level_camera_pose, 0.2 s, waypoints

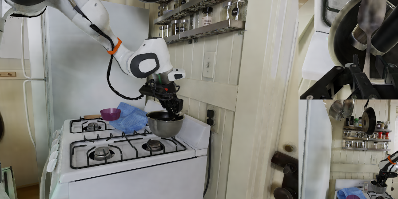R 120 212 793, 31 92 22, -59 1 81, 33. Camera 361, 1 18 98, 100 -4 0
R530553448531592522441501581033

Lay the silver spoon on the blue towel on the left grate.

R532557450531592523441500581033
